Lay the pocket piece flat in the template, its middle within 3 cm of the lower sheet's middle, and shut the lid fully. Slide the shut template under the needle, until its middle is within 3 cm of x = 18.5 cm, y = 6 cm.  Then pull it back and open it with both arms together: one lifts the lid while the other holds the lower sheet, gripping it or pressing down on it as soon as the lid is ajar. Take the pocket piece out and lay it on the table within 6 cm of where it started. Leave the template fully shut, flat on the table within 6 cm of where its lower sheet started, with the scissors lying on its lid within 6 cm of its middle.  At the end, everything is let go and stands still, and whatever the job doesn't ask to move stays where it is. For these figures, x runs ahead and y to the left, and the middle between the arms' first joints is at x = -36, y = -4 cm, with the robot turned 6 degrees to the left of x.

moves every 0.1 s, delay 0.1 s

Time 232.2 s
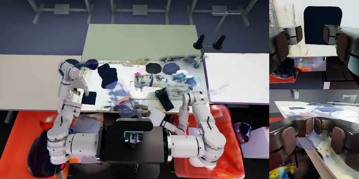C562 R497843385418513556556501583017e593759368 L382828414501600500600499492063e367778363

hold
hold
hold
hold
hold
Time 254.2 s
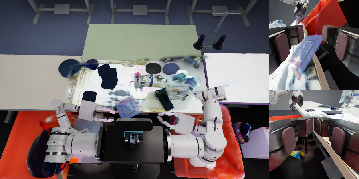C562 R547822356410517539540500592017e619750368 L453828362596525485472567431061e383816307

hold
hold
hold
hold
L500500500500500500505
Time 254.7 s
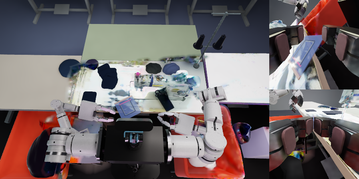C562 R547822356410517539540500592017e619750368 L453828362596525485472567431059e383816307

L500500500500500500505
hold
hold
hold
hold
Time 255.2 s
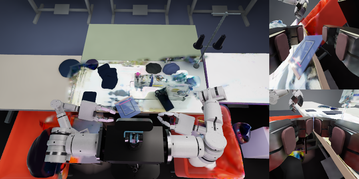C562 R547822356410517539540500592017e619750368 L453828362596525485472567431059e383816307

hold
hold
hold
hold
hold
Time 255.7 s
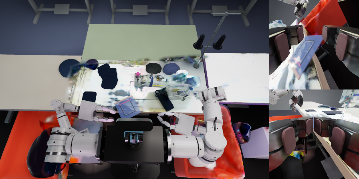C562 R547822356410517539540500592017e619750368 L453828362596525485472567431059e383816307

hold
hold
hold
hold
hold
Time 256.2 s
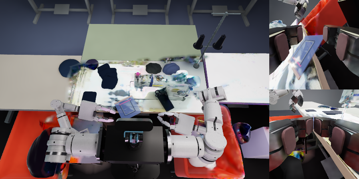C562 R547822356410517539540500592017e619750368 L453828362596525485472567431059e383816307

hold
hold
hold
hold
hold
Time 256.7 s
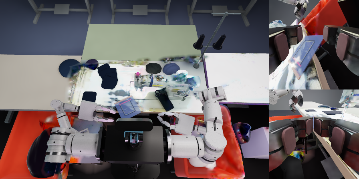C562 R547822356410517539540500592017e619750368 L453828362596525485472567431061e383816307

hold
hold
hold
hold
hold
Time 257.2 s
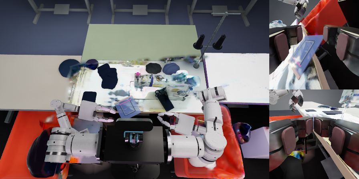C562 R547822356410517539540500592017e619750368 L453828362596525485472567431064e383816307

hold
L505500503498498500500
L511501506496497500505
L513501506496497499509
L512501505496498499500
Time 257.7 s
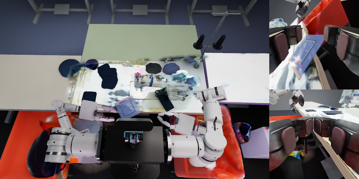C562 R547822356410517539540500592017e619750368 L456828364596524488475564428067e386816307

L513501505496498499500
L513501506496497499500e517501501
L511501505496497499500e516501502
L511500506496498499508
L511501506496498499507
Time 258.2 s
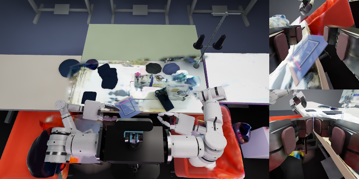C562 R547822356410517539540500592017e619750368 L462829366597522490479558422070e392816306

L512501505496497499500
L513501505495497499500
L513501506495498499500
L513501506496498499500
L511500505497498499500
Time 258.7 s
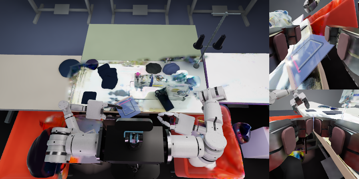C562 R547822356410517539540500592017e619750368 L469829370598520493484552416071e397817305

L511500504496497499500
L512501505496497499506e503501492
L512501505496498499508e501501492
L512502505495498499500
L513501506496497499500
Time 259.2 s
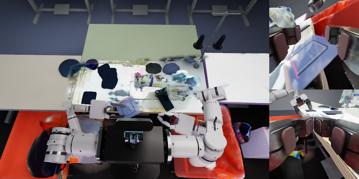C562 R547822356410517539540500592017e619750368 L475830373598518497489545412070e400817302

L513501505496497499500
L510501504496498499500e498501492
L511501505496498499506e495502491
L512502504496498499505
L512502505496497499500
